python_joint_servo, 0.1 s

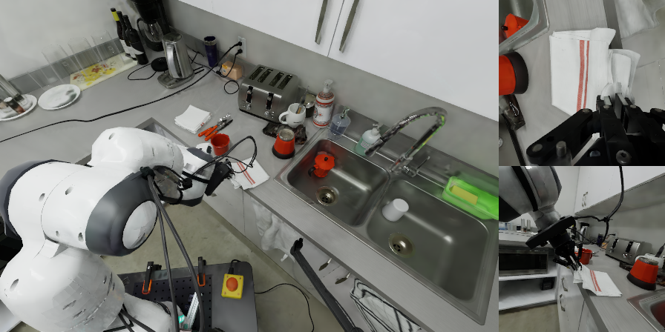R joints -24 11 0 -135 -82 153 23, 506 -270 50, 21 -59 -78, -38 69 -62, 10. Camera -41 -291 862, 59 -6 -81, -11 -99 0
arm.servo_j([-0.411, 0.192, -0.007, -2.354, -1.430, 2.669, 0.410])
arm.gripper.move(0.010)

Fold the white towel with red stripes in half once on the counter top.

arm.servo_j([-0.419, 0.202, 0.000, -2.337, -1.433, 2.674, 0.409])
arm.gripper.move(0.000)
